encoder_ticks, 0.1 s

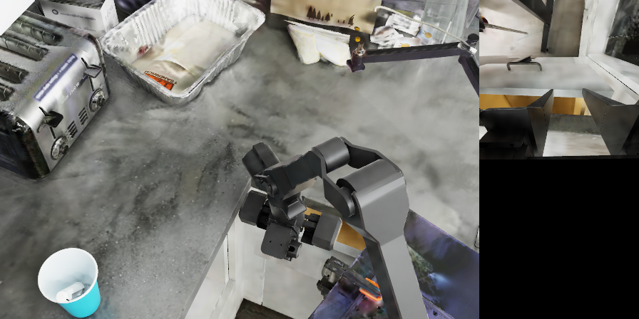R joints -22 133 70 -24 12 -129, 334 -175 -19, -4 -20 -98, 96 27 -9, 47. Camera 69 317 1022, 36 -44 -82, -78 -63 0
1794,3566,2843,1775,2180,584,47

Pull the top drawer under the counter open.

1772,3569,2858,1779,2174,560,37
